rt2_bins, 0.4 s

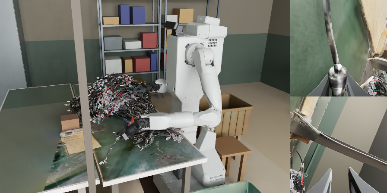R 415 -54 246, 93 35 -3, -12 41 91, 24. L 611 217 33, 70 -37 -61, 49 -38 79, 23. Camera 956 1706 881, -32 -88 -34, -94 34 0

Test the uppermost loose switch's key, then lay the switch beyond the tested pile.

0 128 128 128 128 128 128 186 129 129 118 128 128 128 255
